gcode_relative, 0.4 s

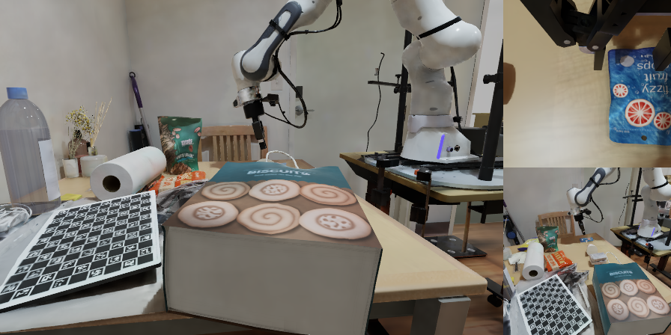R 503 -215 84, -22 14 -97, -25 -97 -8, 49. Camera 694 808 230, -14 -97 -21, -99 14 -1

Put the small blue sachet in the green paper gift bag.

G91 G1 X-0.5 Y-10.1 Z-6.5 A-1.0 B0.8 C-0.1 S48.2
